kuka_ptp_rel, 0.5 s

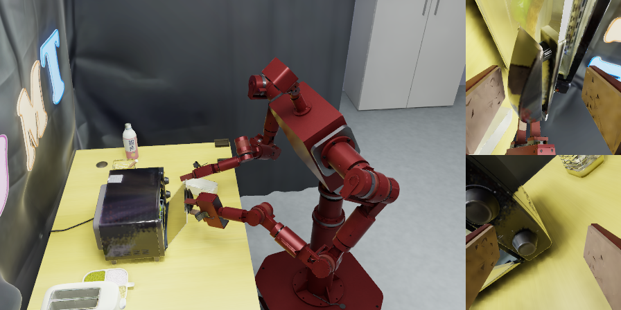R joints 128 -88 -117 -113 -42 70 80, 565 -286 122, 88 -32 -35, -47 -69 -55, 53. L joints 33 94 -33 -90 -7 33 -116, 611 -38 171, 59 -76 -25, 30 -8 95, 50. Base. Camera 946 1296 1346, -29 -77 -56, -93 36 0

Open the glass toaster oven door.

R: PTP_REL {A1 -4.97, A2 2.07, A3 3.73, A4 -2.69, A5 2.43, A6 -8.53, A7 14.52}
R: GRIP(53.4)
L: PTP_REL {A1 2.14, A2 -12.19, A3 0.48, A4 -5.74, A5 -10.36, A6 -0.05, A7 0.38}
L: GRIP(49.1)
